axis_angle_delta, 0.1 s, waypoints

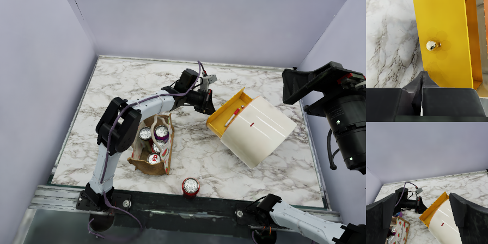R 218 -235 542, 99 10 2, 10 -96 -28, 90. L 383 -107 115, 11 -88 -46, -59 -43 68, 0. Camera -83 5 855, 48 2 -88, 8 -100 2

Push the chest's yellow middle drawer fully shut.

right position: 0.0 0.0 0.0; rotation: 0.77 -0.62 -0.16 0.1
left position: -2.3 -3.5 5.0; rotation: -0.61 -0.79 -0.05 8.7
